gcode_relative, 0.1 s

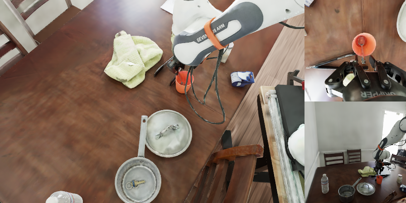R 469 -291 112, -3 1 -100, 62 79 -1, 40. Camera 539 233 825, 4 -46 -89, -100 -8 0

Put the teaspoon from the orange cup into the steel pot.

G91 G1 X0.0 Y0.0 Z0.0 A0.0 B0.0 C0.0 S40.0
